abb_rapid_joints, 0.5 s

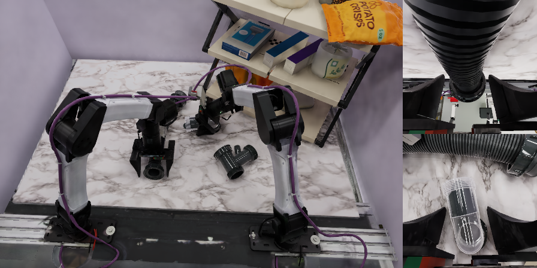R joints 21 126 88 -25 -46 -55, 412 -33 23, 3 79 -62, 100 -5 -1, 85. L joints -35 112 74 -64 10 -38, 195 108 30, -27 -1 -96, 5 -100 -1, 86. Camera -261 -67 871, 59 2 -81, 4 -100 0
T_ROB_R: MoveAbsJ [20.7,125.7,87.5,-24.6,-45.8,-54.6], vmax, fine, tool0;
T_ROB_R: g_MoveTo 84.7;
T_ROB_L: MoveAbsJ [-35.5,112.4,74.3,-64.1,9.8,-37.7], vmax, fine, tool0;
T_ROB_L: g_MoveTo 85.6;

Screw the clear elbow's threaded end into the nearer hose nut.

T_ROB_R: MoveAbsJ [20.8,124.8,87.3,-25.0,-45.2,-54.1], vmax, fine, tool0;
T_ROB_R: g_MoveTo 44.2;
T_ROB_L: MoveAbsJ [-35.4,113.2,75.3,-64.4,9.8,-37.6], vmax, fine, tool0;
T_ROB_L: g_MoveTo 44.3;
